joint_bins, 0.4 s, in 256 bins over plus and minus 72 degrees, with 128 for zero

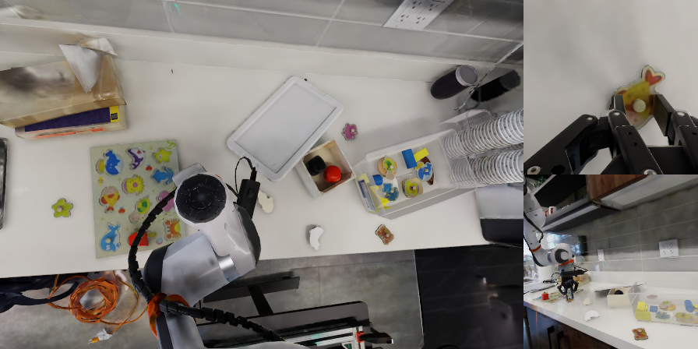R joints 35 15 -10 -132 3 145 -53, 473 225 21, -1 -2 -100, -97 25 0, 32. Camera 454 200 700, 16 -17 -97, -4 -99 17

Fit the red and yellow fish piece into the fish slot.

127 128 128 128 128 128 128 0
